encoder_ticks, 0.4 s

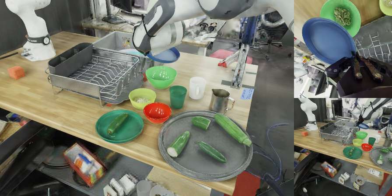R joints 0 53 -2 -78 -2 166 -11, 872 -28 177, 56 -6 -83, -14 98 -17, 6. Camera -47 369 602, 76 -33 -56, -40 -92 0
2050,2646,2020,1159,2023,3941,1924,6

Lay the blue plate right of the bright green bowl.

1963,2653,2000,1162,2018,3852,1857,0
